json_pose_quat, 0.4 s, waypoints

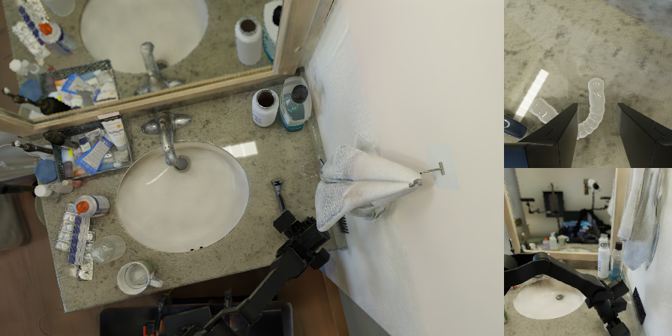R 219 -408 35, 18 -33 -93, -87 -49 1, 27. Camera 358 -273 1400, 7 -2 -100, -24 -97 0
{"arm": {"position": [0.219, -0.408, 0.035], "rotation": [0.098, 0.848, -0.496, 0.162], "gripper": 0.027}}

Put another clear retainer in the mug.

{"arm": {"position": [0.221, -0.414, 0.016], "rotation": [0.097, 0.848, -0.495, 0.163], "gripper": 0.030}}
